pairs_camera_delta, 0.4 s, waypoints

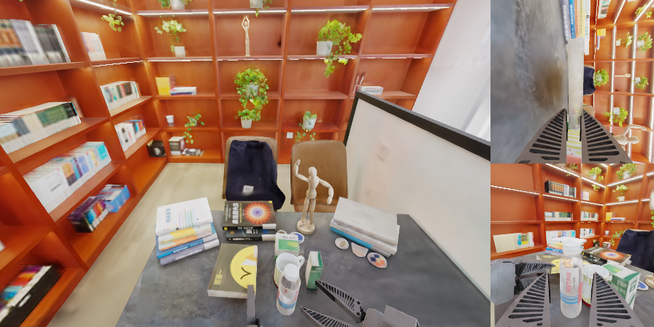R 180 352 520, -73 -14 67, 66 -38 64, 76. L 16 393 599, 1 -33 95, 0 -95 -33, 24. Base. Camera 716, -1 -86 -50

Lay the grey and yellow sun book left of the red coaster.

R: position x=+0 y=+0 z=+0 rotation rx=-0.1 ry=+0.0 rz=+0.0 grip=+2 | L: position x=+16 y=-2 z=+11 rotation rx=+0.5 ry=-0.4 rz=+0.2 grip=-24 | base forward=+0 left=+0 turn_left=+0.0
